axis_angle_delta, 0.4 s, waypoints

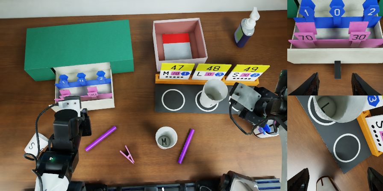R 255 -311 175, 40 5 -92, 80 -51 32, 63. L 263 239 128, 74 6 -67, 8 -100 -1, 36. Camera 26 38 897, 35 -2 -93, -4 -100 1

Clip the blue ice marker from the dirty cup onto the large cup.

right position: -4.9 -3.5 -1.4; rotation: 0.00 -0.15 -0.99 20.6; gripper: 4.5
left position: 0.0 0.0 0.0; gripper: 3.7
